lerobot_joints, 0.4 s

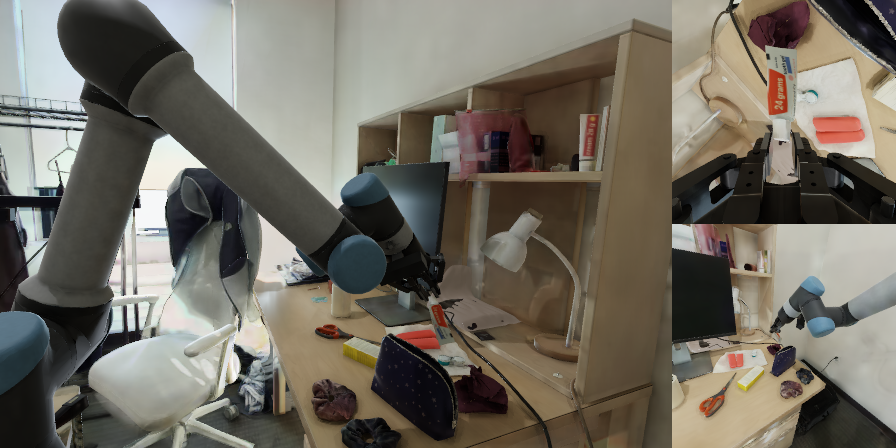R joints -198 -71 113 -172 -77 122, 685 -26 224, 66 1 -75, -53 72 -45, 18. Camera 155 -498 451, 52 84 -13, 85 -52 2
{"j1.pos": -198.1, "j2.pos": -70.8, "j3.pos": 113.3, "j4.pos": -172.3, "j5.pos": -77.4, "j6.pos": 122.0, "grip.pos": 21}

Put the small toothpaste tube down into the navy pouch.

{"j1.pos": -204.6, "j2.pos": -77.4, "j3.pos": 120.3, "j4.pos": -179.5, "j5.pos": -68.4, "j6.pos": 139.8, "grip.pos": 0}
